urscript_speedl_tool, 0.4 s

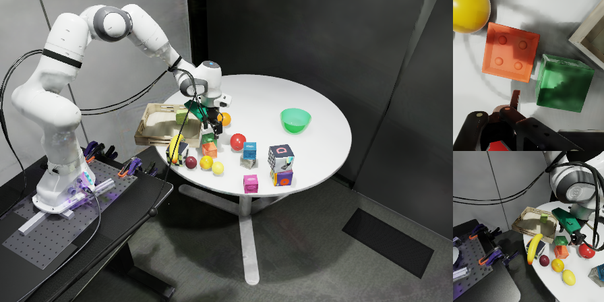R -63 968 1241, -2 100 -2, -56 1 83, 88. Camera 1039, 1 65 76, 100 -1 0

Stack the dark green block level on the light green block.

speedl(in_tool([0.001, 0.000, 0.035, 0.00, 0.00, 0.00]), a=5)
rq_move(0)
